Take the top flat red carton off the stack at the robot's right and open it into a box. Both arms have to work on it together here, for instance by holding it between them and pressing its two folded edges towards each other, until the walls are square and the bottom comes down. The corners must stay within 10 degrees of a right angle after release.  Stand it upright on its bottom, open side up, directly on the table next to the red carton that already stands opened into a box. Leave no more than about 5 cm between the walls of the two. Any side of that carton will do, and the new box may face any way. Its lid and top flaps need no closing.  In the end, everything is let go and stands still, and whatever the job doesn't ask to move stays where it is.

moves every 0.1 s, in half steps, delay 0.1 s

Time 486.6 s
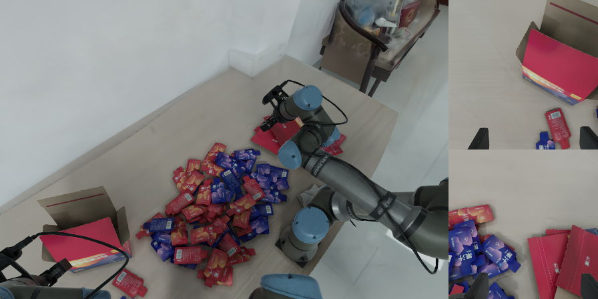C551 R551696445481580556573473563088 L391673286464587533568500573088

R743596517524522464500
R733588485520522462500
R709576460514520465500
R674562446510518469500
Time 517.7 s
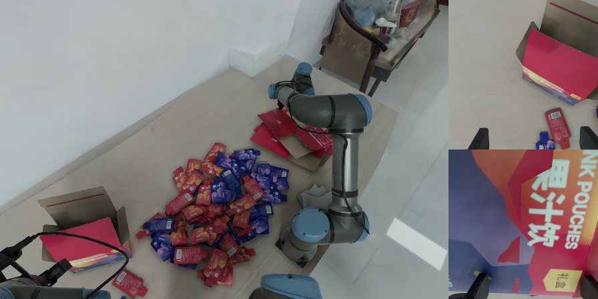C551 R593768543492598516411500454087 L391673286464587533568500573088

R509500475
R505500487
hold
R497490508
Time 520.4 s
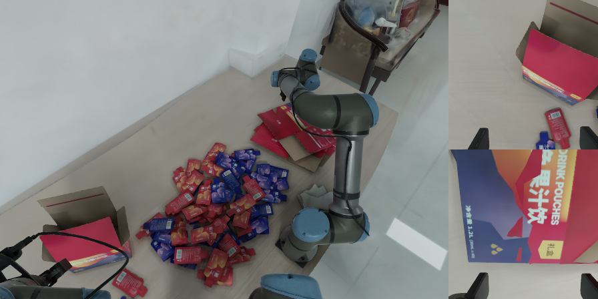C551 R593749542493599514411500454087 L391673286464587533568500573088

R493516528490504495500
R496516525490504495500
R496520523490504495500
R496522523490504495500
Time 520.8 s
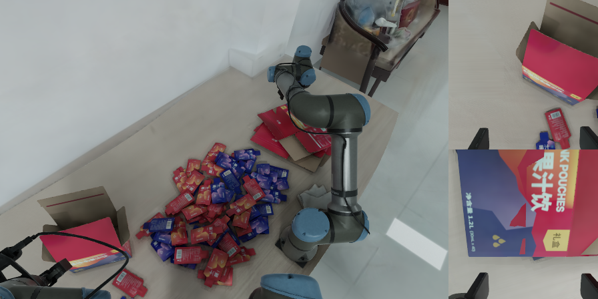C551 R592752547496600508410500456087 L391673286464587533568500573088

R495526521490504495500
R495526521490504495500
R498526521490504495500
R498530513493502496500
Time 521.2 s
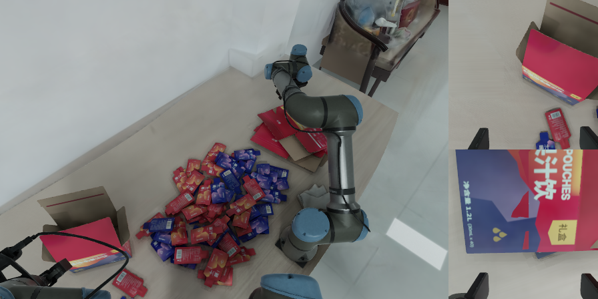C551 R591756551499600502409500459087 L391673286464587533568500573088

R500532506
R499536499
R500536500
R500536497
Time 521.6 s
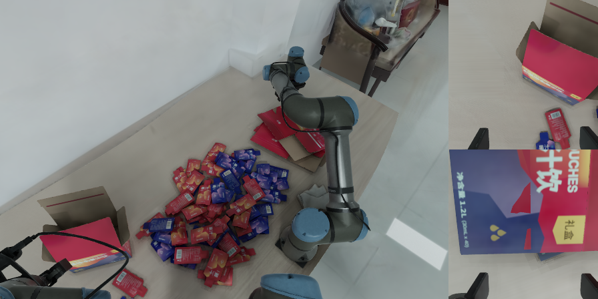C551 R591761553500600500409500459087 L391673286464587533568500573088

R500532500
R501522499
R502520496
R503518492
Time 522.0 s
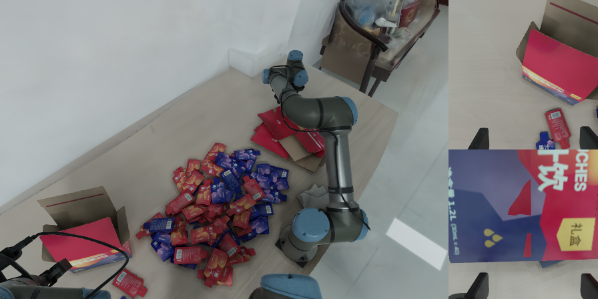C551 R591765553500600500409500459087 L391673286464587533568500573088

R503520492
R504512496
R506506492
R509502489
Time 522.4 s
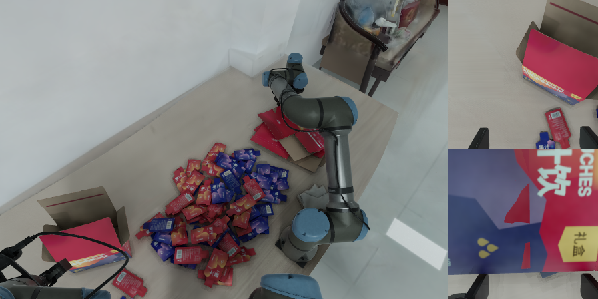C551 R591769551500600500409500459087 L391673286464587533568500573088

R509500486
R507498490
R506498489
R506498492
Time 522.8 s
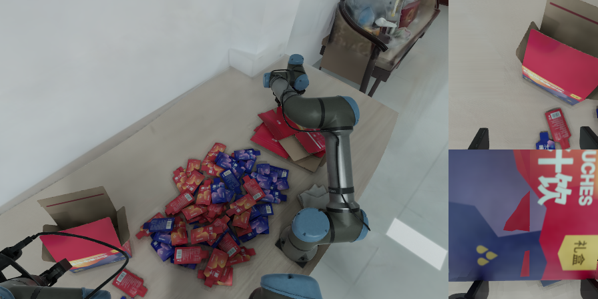C551 R592769549500600500409500459087 L391673286464587533568500573088

R507498490
R506498492
R506498492
R506500495
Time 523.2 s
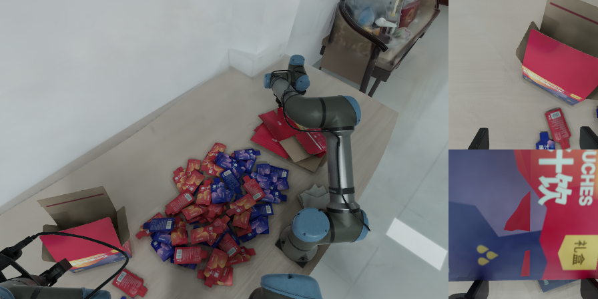C551 R593769548500600500409500459087 L391673286464587533568500573088

R506500495
R506500495
R504498496
R504498496
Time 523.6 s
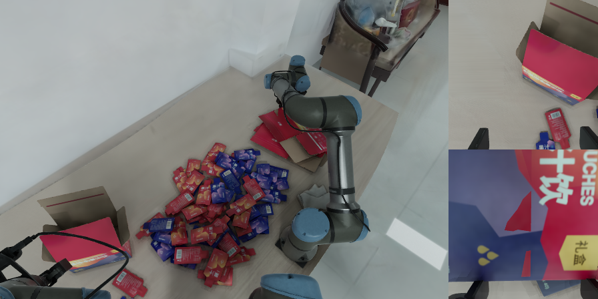C551 R594769547500600500409500459087 L391673286464587533568500573088

R503498494
R504498493
R506498495
R506498495
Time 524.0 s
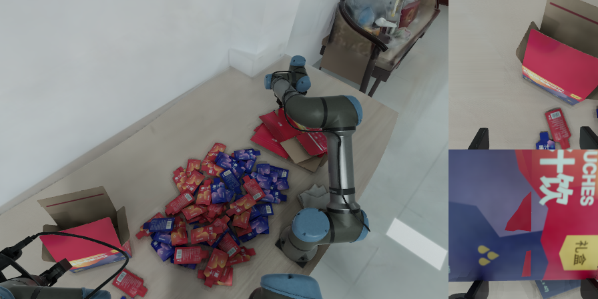C551 R594769546500600500409500459087 L391673286464587533568500573088

R506498495
R503500494
R503500497
hold
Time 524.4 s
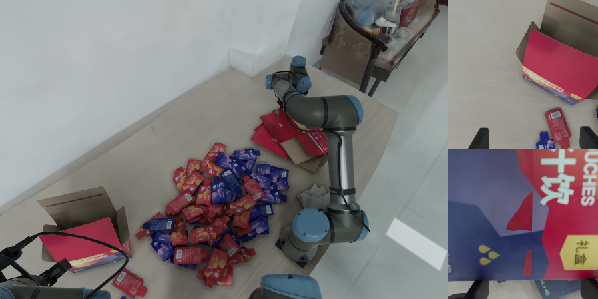C551 R595769545500600500409500459087 L391673286464587533568500573088

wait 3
R507498490
R515498481
R519500474
R518500475
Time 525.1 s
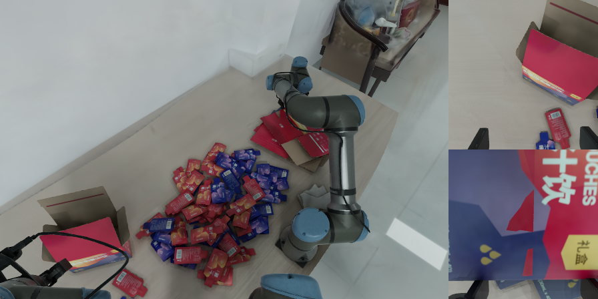C551 R596769543500600500409500459087 L391673286464587533568500573088

R509500486
R504500496
R497492508
R494486511
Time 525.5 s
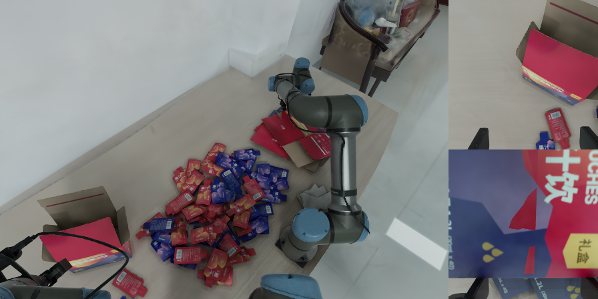C551 R598768541500600500409500459087 L391673286464587533568500573088

R495478510
R497476503
R497470500
R499466501
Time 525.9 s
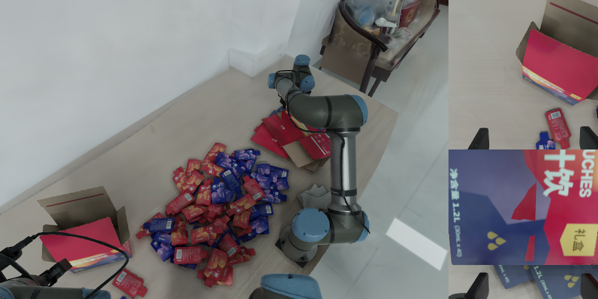C551 R598764542500600500409500459087 L391673286464587533568500573088

R499466501
R499466501
R499466501
R499466501
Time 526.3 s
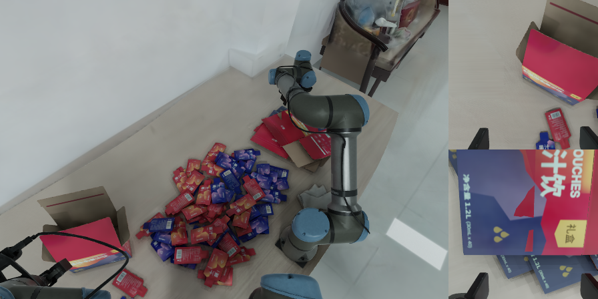C551 R598758542500600500409500459087 L391673286464587533568500573088

R499466501
R499466501
R499466501
R499466499
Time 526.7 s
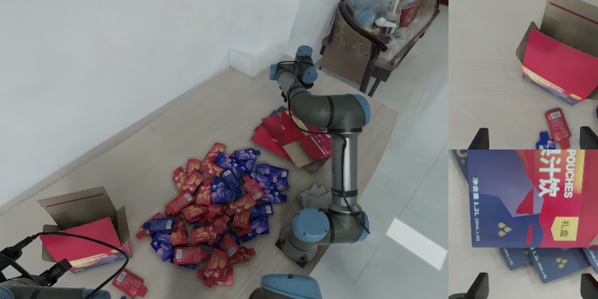C551 R598752542500600500409500459087 L391673286464587533568500573088

R499478499
R499490501
hold
hold
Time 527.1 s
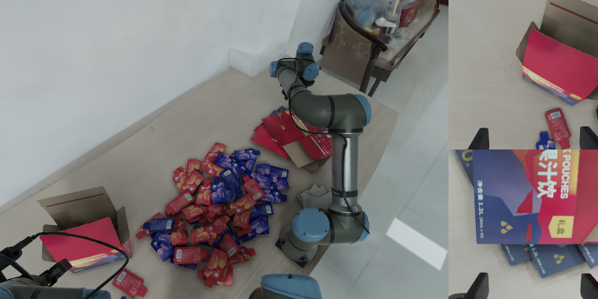C551 R598748542500600500409500459087 L391673286464587533568500573088

R499504499
R499504499
hold
hold
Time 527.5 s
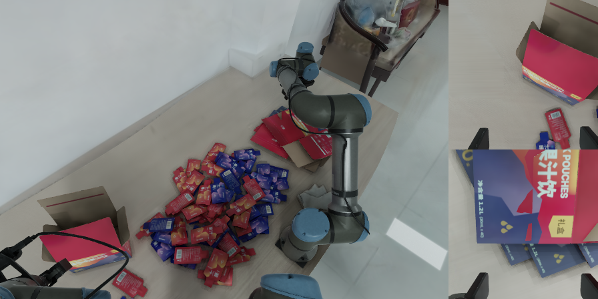C551 R598749542500600500409500459087 L391673286464587533568500573088

hold
R503502500501502501500
R510504499503508503500
R523508495505516506500
R538508491510524507500
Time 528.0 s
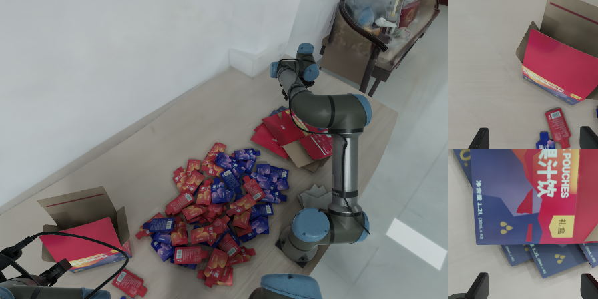C551 R598750542499600501408500462087 L391673286464587533568500573088

R550510486514532512500
R561512481515540513500
R569512474518546516500
R578512466519550518500
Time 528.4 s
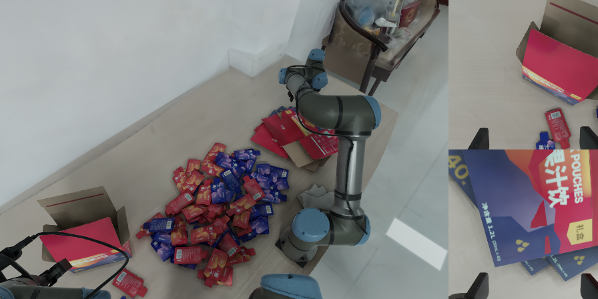C551 R608752539493599510402495482087 L391673286464587533568500573088

R582510456520554522500
R585510445522556523500
R587504432525560526500
R586500419524560529500
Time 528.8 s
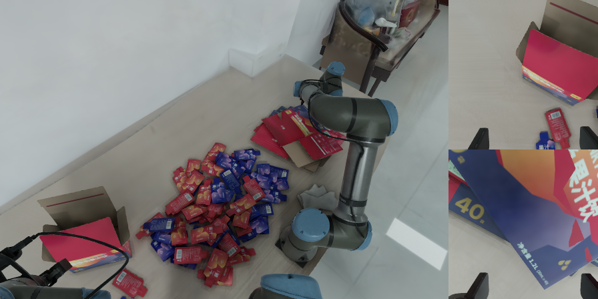C551 R622755531486596526403482515087 L391673286464587533568500573088

R584494408526560531500
R577492398524558532500
R572484386526558533500
R562480376526556533500
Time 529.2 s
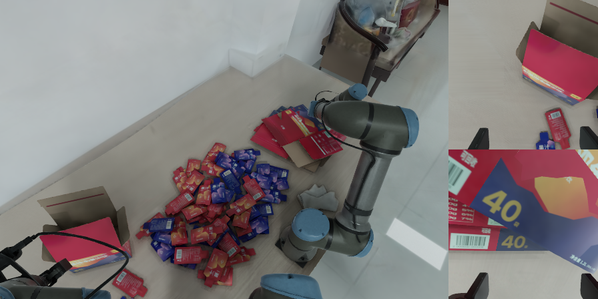C551 R637755514482586547420459544087 L391673286464587533568500573088

R551474370526554533500
R539470365526550533500
R529468364524546535500
R517466363524540532500
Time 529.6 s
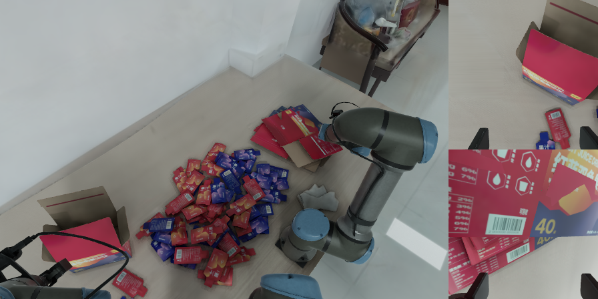C551 R646751490484573566449437558087 L391673286464587533568500573088

R507464367523536530500
R497464374523532528500
R493464384519528526500
R488466396518524522500
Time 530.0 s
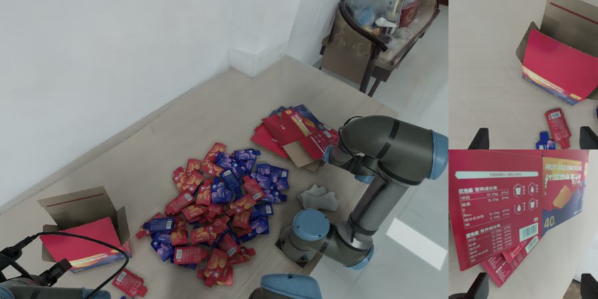C551 R647745466488560579476421557087 L391673286464587533568500573088

R486470412515520519500
R484476427512516516500
R488482446508510512500
R493488469505506506500
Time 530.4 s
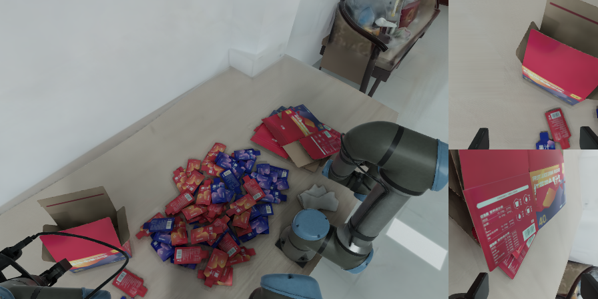C551 R645740451491552585493414551087 L391673286464587533568500573088

R496494487
R500496497
hold
hold
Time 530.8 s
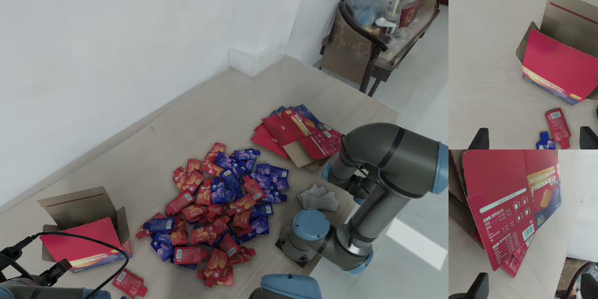C551 R644739448492550586495413550087 L391673286464587533568500573088

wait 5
R500512503500500500460
R497522506500500500460
R497532508500500500460
R497534508500500500475
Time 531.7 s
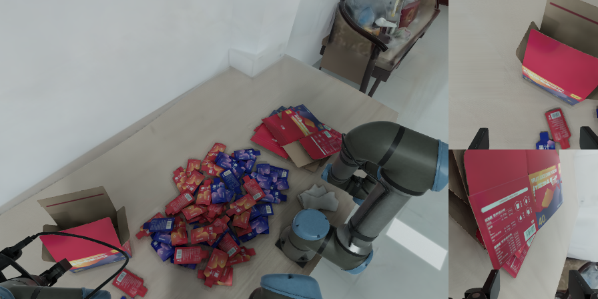C551 R644741448492550586495413550061 L391673286464587533568500573088

R498530507499500501491
R498530507
R498528507
R498534507
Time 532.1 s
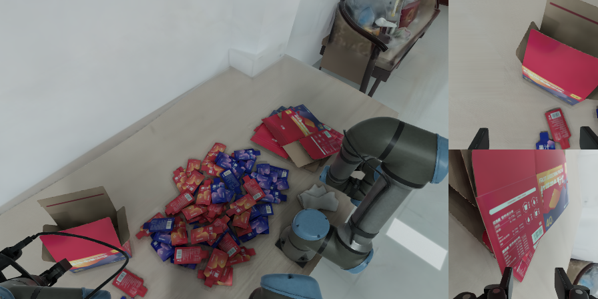C551 R644746450492550586495413550044 L391673286464587533568500573088

R500532508
R498528507
R498528507
R497530508
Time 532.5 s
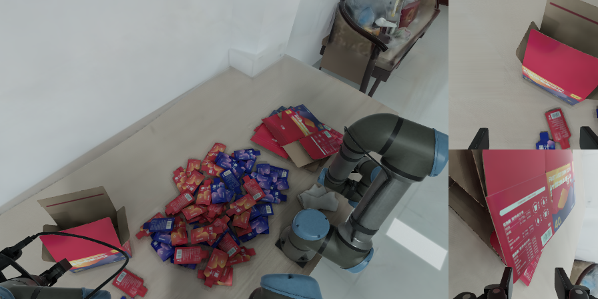C551 R643751451492550586495413550044 L391673286464587533568500573088

R498534510
R498534510
R498528507
R498528510
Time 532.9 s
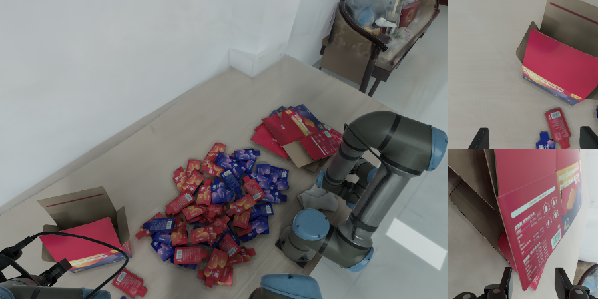C551 R643757453492550586495413550044 L391673286464587533568500573088

R498526513
R497530517
R497524514
R497518520
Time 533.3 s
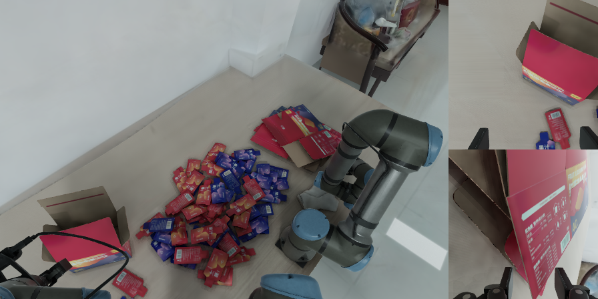C551 R643762455492550586495413550044 L391673286464587533568500573088

R498512524
R498508530
R498506527
R498506527
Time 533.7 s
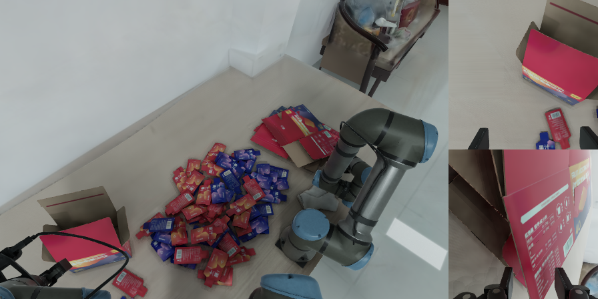C551 R642764459492550586495413550044 L391673286464587533568500573088

R496506525
R496498525503500500500
R496492523
R498480518508500500500
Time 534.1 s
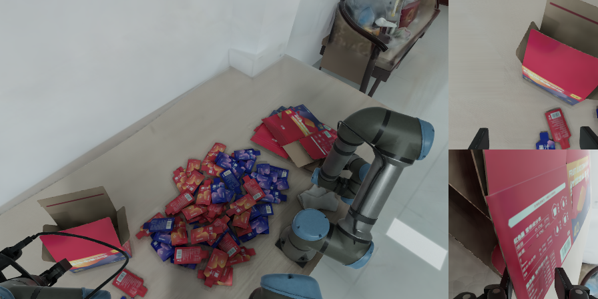C551 R642763464492549587495413549044 L391673286464587533568500573088

R500474511508500500500
R498466507513500502500
R500478503507500502500
R498476504508500500500
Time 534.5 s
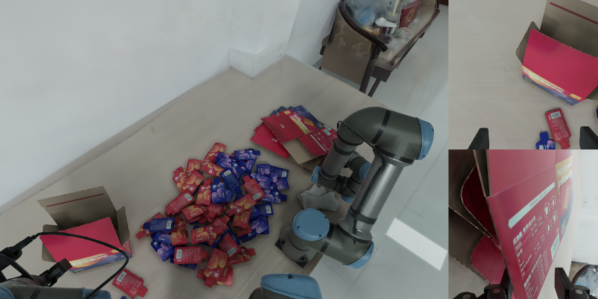C551 R642759466491544589496410544044 L391673286464587533568500573088

R498474504508500500500
R498464507511500500500
R500474506508500500500
R501476504508500500500
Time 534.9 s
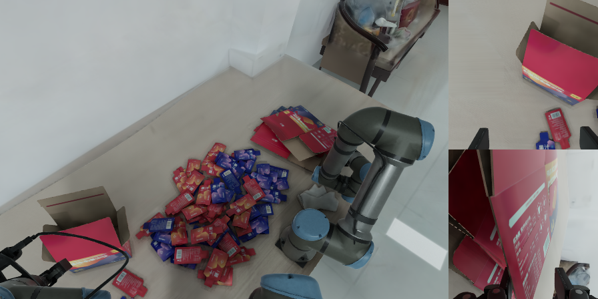C551 R641754467491539592496408539044 L391673286464587533568500573088

R500474503510500502500
R500468506511500503500
R498478504507500502500
R500488503
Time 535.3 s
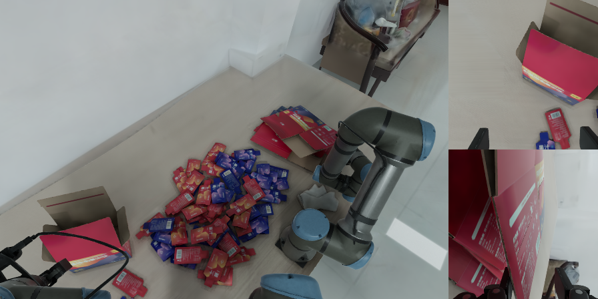C551 R642749468491534594497406533044 L391673286464587533568500573088

hold
hold
hold
hold
R500500500500500500460
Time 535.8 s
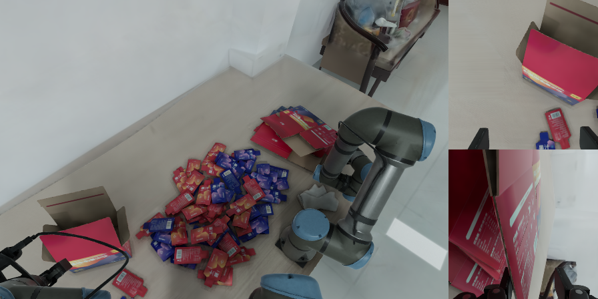C551 R642748468491533594497406533044 L391673286464587533568500573088

R500500500500500500460
R500500500500500500460
R500500500500500500475
R500500500500500500491
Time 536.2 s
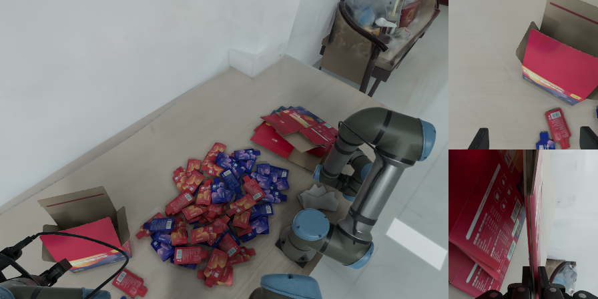C551 R642748468491533594497406533009 L391673286464587533568500573088

R500502500500500500492
R500502500500500500492
R500500500500500500492
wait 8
R499488501503500500492
R499476501506500500492
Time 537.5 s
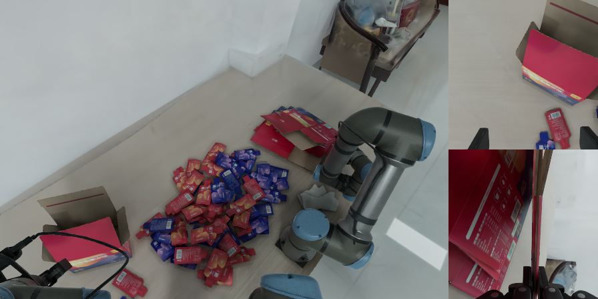C551 R642748468491533594497406533008 L391673286464587533568500573088

R498466504508500500492
R500466503508500500493
R501464504508500500493
R500468503507500502493
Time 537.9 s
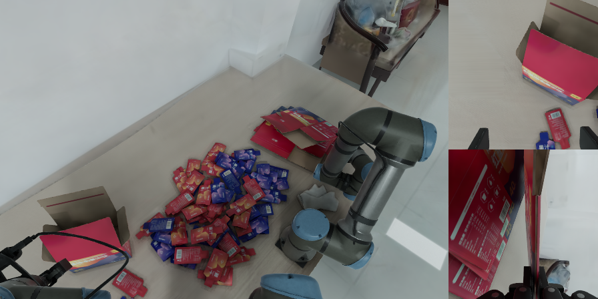C551 R641743469491529595497404529007 L391673286464587533568500573088

R500468503508500500493
R500468503508500500493
R501464504508500500493
R501464504508500500493
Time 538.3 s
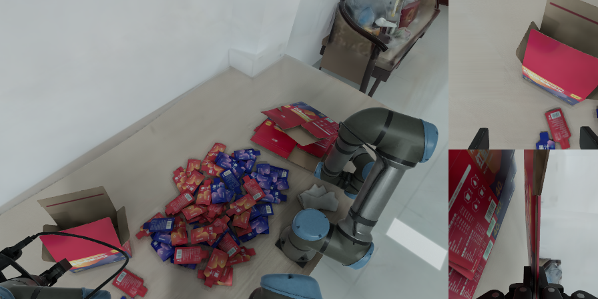C551 R641737469491524597498403524007 L391673286464587533568500573088

R500464503508500500493
R500470503508500500493
R499480501
R500492500
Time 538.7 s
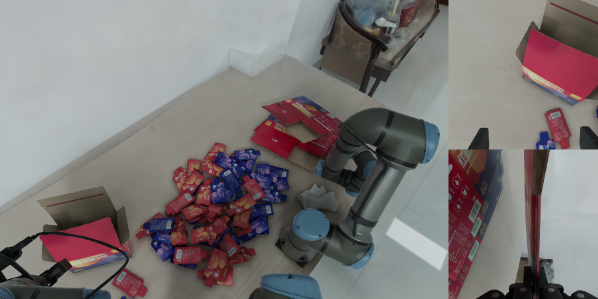C551 R641732470491520598498402520007 L391673286464587533568500573088

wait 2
R500498503
R497494508499500501493
R492492521496500501493
R486486532494500503493
